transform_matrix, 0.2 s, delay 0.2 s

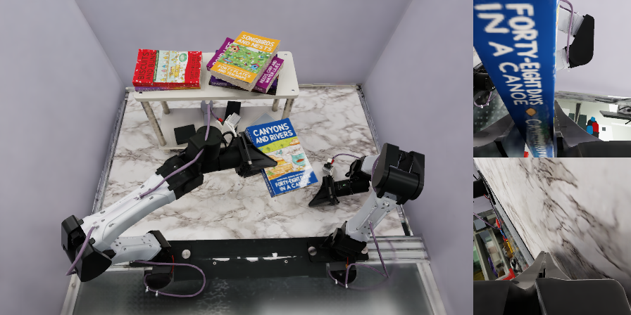R 173 -249 15, 3 86 -51, -3 -50 -86, 0. L 174 -47 342, 30 -93 -22, -6 -25 97, 23. Camera -146 52 945, 49 -2 -87, -3 -100 0
right matrix: 0.999 -0.029 0.033 0.173 -0.043 -0.505 0.862 -0.249 -0.009 -0.863 -0.506 0.015; gripper: 0.000
left matrix: 0.953 -0.062 0.295 0.174 0.272 -0.245 -0.930 -0.047 0.130 0.967 -0.217 0.342; gripper: 0.023

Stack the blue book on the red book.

right matrix: 0.992 -0.077 0.100 0.173 -0.126 -0.544 0.829 -0.265 -0.009 -0.835 -0.550 0.044
left matrix: 0.892 -0.046 0.449 0.192 0.435 -0.173 -0.883 -0.011 0.118 0.984 -0.135 0.393; gripper: 0.000
